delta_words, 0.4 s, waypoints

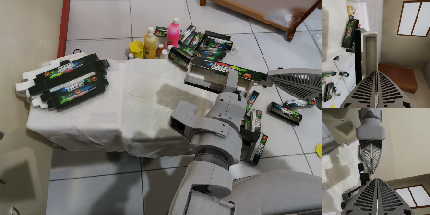R 286 361 261, -91 13 39, -2 -96 27, 0. L 199 388 278, 38 23 90, -3 -97 26, 3. Camera 908, 5 90 43, 100 -6 0

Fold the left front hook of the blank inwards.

R left 7 down 33 near 3 tipaway 0 L right 1 down 1 near 1 tipleft 1 close 3
